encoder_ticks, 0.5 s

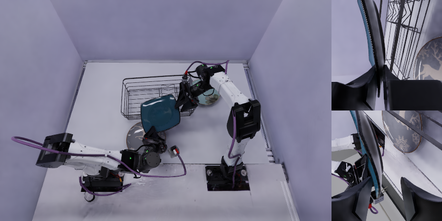R joints 18 106 94 -72 -54 11, 269 -72 208, -20 78 -59, 7 -59 -80, 45. L joints -92 71 31 12 -67 50, 162 49 184, 91 -37 -19, -26 -17 -95, 7. Camera -177 -7 962, 49 0 -87, 0 -100 0
2247,3258,3115,1225,1435,2168,45,1003,2857,2405,2183,1290,2613,7

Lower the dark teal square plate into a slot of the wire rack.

2278,3243,3083,1296,1423,2224,45,1003,2857,2405,2183,1292,2613,0
